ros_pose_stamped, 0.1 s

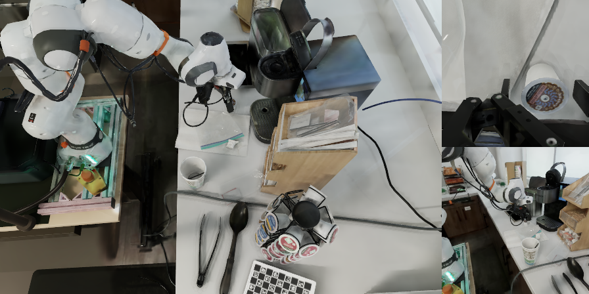R 565 105 42, 19 -2 -98, -12 99 -5, 72. Camera 473 -572 1002, 4 45 -89, 100 -8 0
pose: {position: {x: 0.5655, y: 0.1050, z: 0.0416}, orientation: {x: -0.063, y: 0.993, z: -0.019, w: 0.096}}
gripper: {position: 0.0717}

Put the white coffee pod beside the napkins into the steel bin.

pose: {position: {x: 0.5730, y: 0.1084, z: 0.0358}, orientation: {x: -0.050, y: 0.994, z: -0.021, w: 0.098}}
